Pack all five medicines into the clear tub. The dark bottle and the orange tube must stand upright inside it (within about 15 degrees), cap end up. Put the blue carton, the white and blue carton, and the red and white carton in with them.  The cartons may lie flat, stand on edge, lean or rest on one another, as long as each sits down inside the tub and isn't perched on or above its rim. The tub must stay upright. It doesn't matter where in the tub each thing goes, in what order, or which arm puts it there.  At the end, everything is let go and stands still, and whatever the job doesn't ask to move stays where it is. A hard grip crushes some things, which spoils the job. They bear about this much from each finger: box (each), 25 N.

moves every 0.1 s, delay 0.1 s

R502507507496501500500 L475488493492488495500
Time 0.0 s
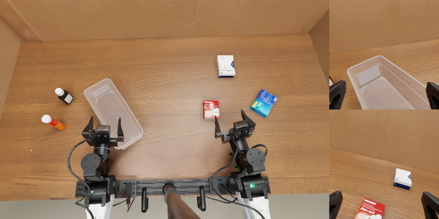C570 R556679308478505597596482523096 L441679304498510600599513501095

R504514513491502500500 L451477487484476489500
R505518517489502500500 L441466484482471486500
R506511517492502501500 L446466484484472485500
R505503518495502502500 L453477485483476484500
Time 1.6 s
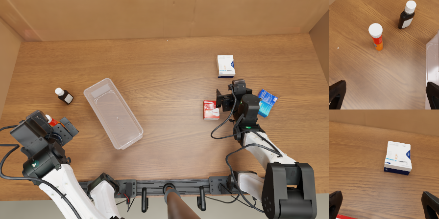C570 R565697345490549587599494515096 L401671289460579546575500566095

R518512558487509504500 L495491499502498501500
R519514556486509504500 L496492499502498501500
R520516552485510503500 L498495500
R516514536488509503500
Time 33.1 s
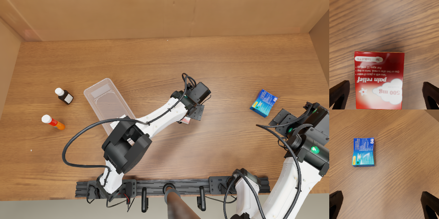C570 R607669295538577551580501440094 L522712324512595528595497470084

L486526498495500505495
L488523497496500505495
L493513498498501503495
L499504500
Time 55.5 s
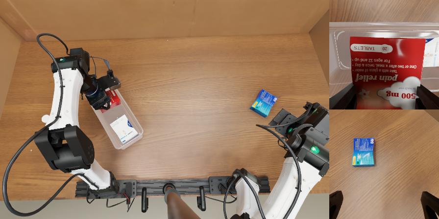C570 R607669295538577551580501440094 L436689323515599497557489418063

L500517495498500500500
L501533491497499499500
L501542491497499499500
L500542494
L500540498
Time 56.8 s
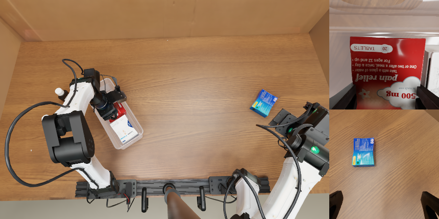C570 R607669295538577551580501440094 L436717322516599496557487419063

L498499502
L498498502
L499498502
L499498502
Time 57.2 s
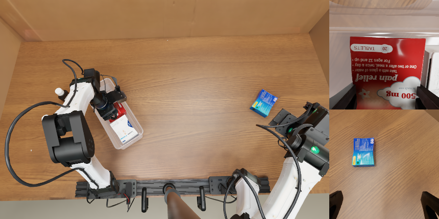C570 R607669295538577551580501440094 L436717322516599497557488419063

L499498502
L499498501
L499498501
L499498501
L499498501
L499498501
L499498501
L500498501
L500498501
hold
L500498501
L500498501
L500498501
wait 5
R503522520494499504500 L500500500500499500514
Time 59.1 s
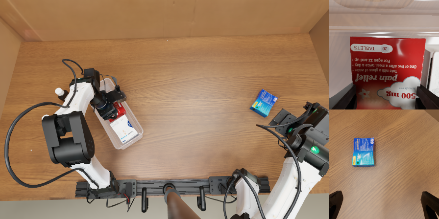C570 R607669295538577551580501440094 L436717322516599497557489419063

R506544541487497509500 L500499500500499500508
R508555550484498511500 L499478506502500500500
R510552547485501510500 L497456511503500501500
R512534546491502506500 L496442515505500501500
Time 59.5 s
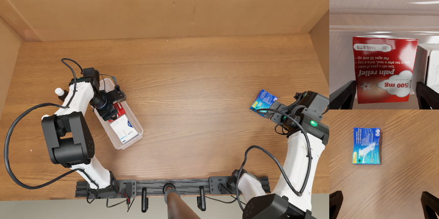C570 R608687308525589538582501443094 L436712322516599496557488419071

R514527548494502504500 L496440515506500501500
R513531548493501504500 L496447505503499500500
R511533547492501505500 L496453499501498500500
R511532546493501505500 L491462488502490499500
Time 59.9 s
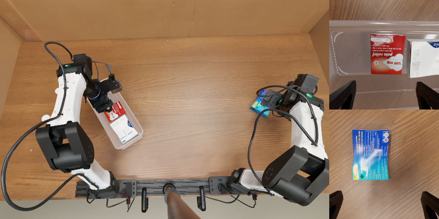C570 R612698324518594529582501443094 L435693324515599499558491419071

R510530544493501505500 L486469479505483499500
R506522532495501504500 L480476473509472499500
R501515521496500503500 L478485469511464499500
R498505511 L477490470512459498500
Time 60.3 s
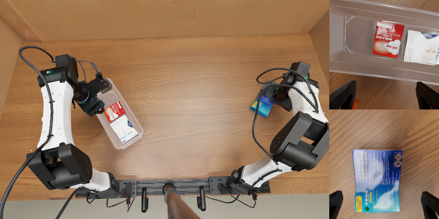C570 R615707334514597521582501442094 L428682316511598515575502434071

R498501508 L476492470512456496500
R497501505 L475493470512455495524
R497501504 L474493470513454495524
R497502504 L474493471513454495512
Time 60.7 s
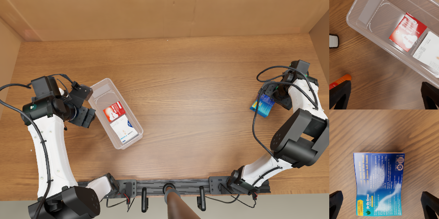C570 R615707336514597521582501442094 L417676305496592539598512482094

R498501503 L473493470513454495500
R498501501 L471494470513454495500
L469495470513453495500
L469496471513454495500
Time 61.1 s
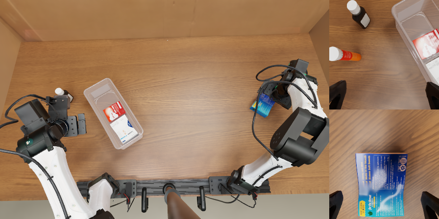C570 R615708336513597521582501442094 L409671297478584550596511524095

L469496471513454495500
L475500477510463495500
L480502483507471495500
L487507491503482495500
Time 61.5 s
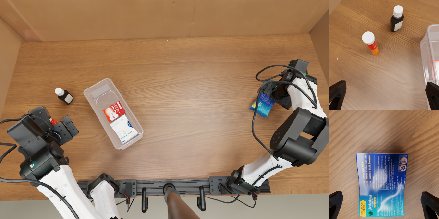C570 R615708336513597521582501442094 L401666290460576550580502560095

L492509495500489496500
L495510498499494496500
L496509498498496497500
L497509499498497498500
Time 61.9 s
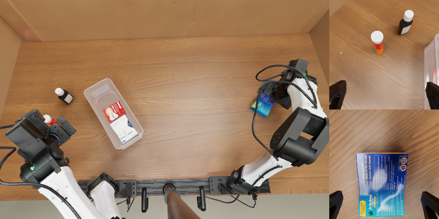C570 R615708336513597521582501442094 L400666289458576549575499566095

L497509499498498498500
L498508500498498498500
L498506500
L499503500
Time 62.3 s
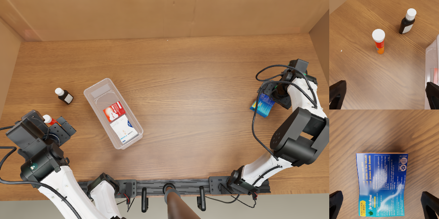C570 R615708336513597521582501442094 L399668288458577547574499568095

L500502500
hold
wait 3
R500516501499501500500
R500533502498501501500
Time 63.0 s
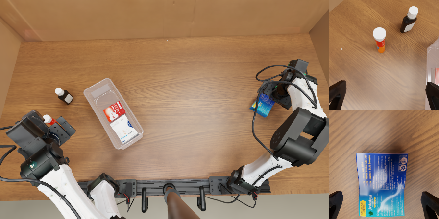C570 R615709337514597522582501442094 L399669288458578547573499568095

R501538503
R501538498497501501500
R501525499
R501515498
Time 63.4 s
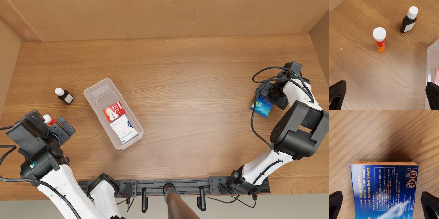C570 R616717339513597521582501442094 L399669288458578547573499568095

R500510496499501500495
R500508496500501500495
R500508496499501500495
R499508494
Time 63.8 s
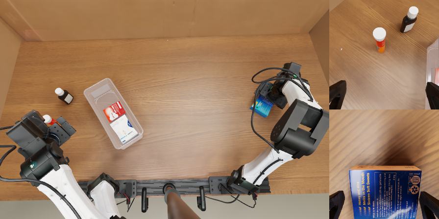C570 R616718340514597522581502442089 L399669288458578547573499568095

R499508494
R499507494
R500505496
R501502499
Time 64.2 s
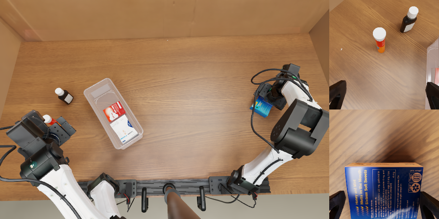C570 R616720339513597521581501442088 L399669288458578547573499568095

hold
hold
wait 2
R501500500500500500495
R501501500500500500495
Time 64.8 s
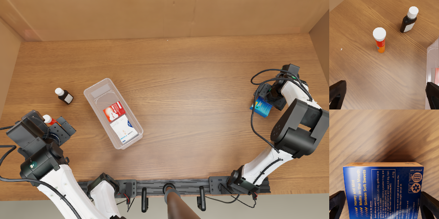C570 R616720339513597520581501442086 L399669288458578547573499568095

R501500500500500500495
R500500500500500500495
R500500500500500500495
R500500500501500500495
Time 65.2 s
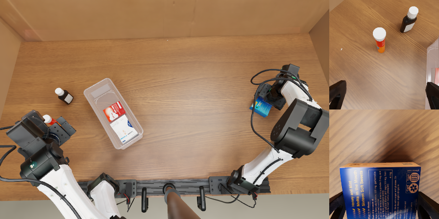C570 R616720339514597520581501441079 L399669288458578547573499568095

R500500500501500500495
R499500500500500500495
R499500500500500500495
hold
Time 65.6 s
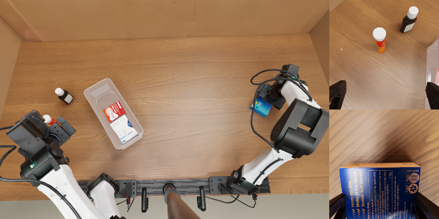C570 R616720339514597521581501441074 L399669288458578547573499568095

R488483498501497500495
R476466496501494500495
R451461492502489500495
R435458495506485499508
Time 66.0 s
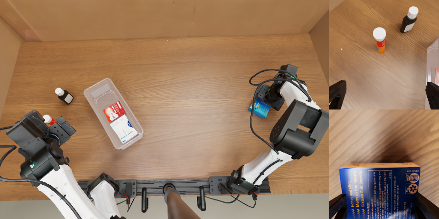C570 R606715336511597519585500448073 L399669288458578547573499568095

R425463493506483499500
R423470490505484500500
R423474489505485500500
R424474488505485500500
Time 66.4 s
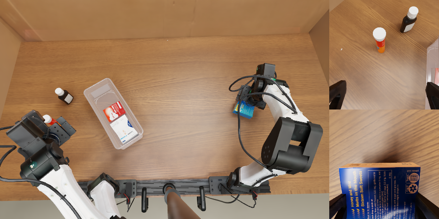C570 R583709333507597524594502465073 L399669288458578547573499568095

R425473487505486500500
R427474487505487500500
R427475487505487500500
R428475486505488500500
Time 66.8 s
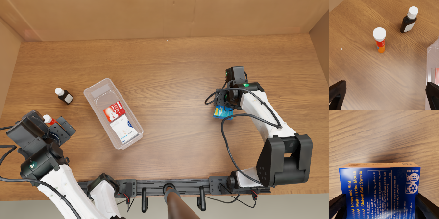C570 R556704328501596527599503485073 L399669288458578547573499568095

R428474486505488500500
R428471489506489500500
R426466495508489501500
R425467497508490502500
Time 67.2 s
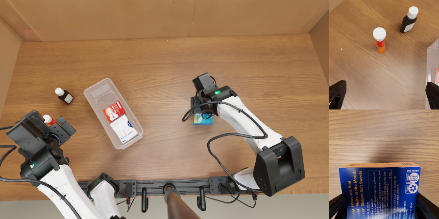C570 R530699321496596528600503504073 L399669288458578547573499568095

R425473495506490501500
R425476493505489501500
R424475493506489501500
R423473493506489502500
